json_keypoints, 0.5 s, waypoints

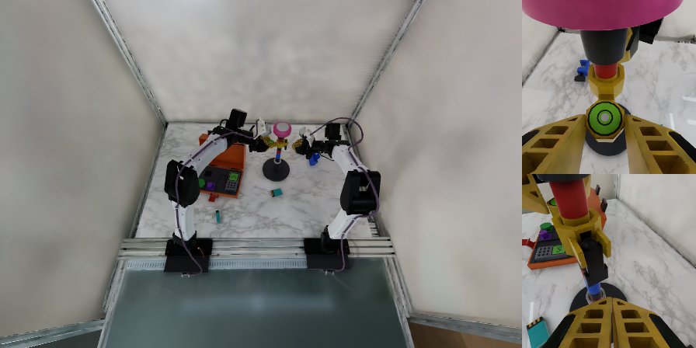R 417 -164 204, 33 85 -41, 93 -36 0, 0. L 405 -45 245, 13 -87 -47, -99 -14 0, 32. Camera -172 13 969, 50 -2 -87, -1 -100 2
{"right": {"points": [377.8, -266.5, 253.6, 408.0, -160.8, 204.4, 426.7, -168.0, 204.3]}, "left": {"points": [389.5, 59.4, 301.4, 379.3, -49.1, 245.1, 430.4, -41.7, 245.1]}}

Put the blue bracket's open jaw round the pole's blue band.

{"right": {"points": [378.6, -270.3, 251.5, 410.8, -165.2, 202.4, 429.2, -172.9, 202.1]}, "left": {"points": [389.6, 59.6, 301.4, 395.0, -46.7, 245.1, 414.8, -43.9, 245.1]}}
